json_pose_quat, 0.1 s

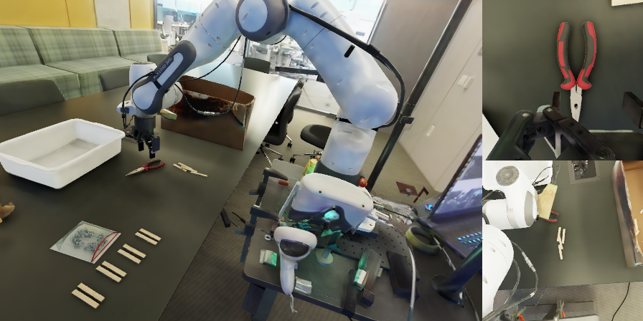R 685 18 83, -2 0 -100, -97 26 2, 69. Camera 89 662 599, 25 -82 -51, -91 -38 16
{"arm": {"position": [0.685, 0.018, 0.083], "rotation": [0.005, 0.609, -0.793, -0.006], "gripper": 0.069}}

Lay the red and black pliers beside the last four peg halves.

{"arm": {"position": [0.692, 0.015, 0.077], "rotation": [-0.001, 0.612, -0.791, -0.003], "gripper": 0.068}}
